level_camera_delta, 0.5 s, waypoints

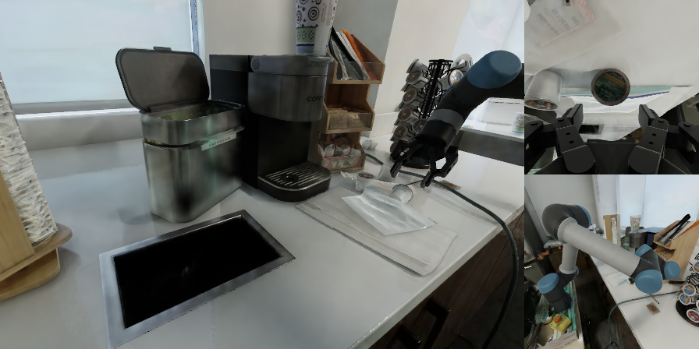R 373 251 569, -58 65 -49, 64 0 -77, 62. Camera 320, 2 41 91, 100 -4 0

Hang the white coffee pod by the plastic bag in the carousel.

R500537500500503499501
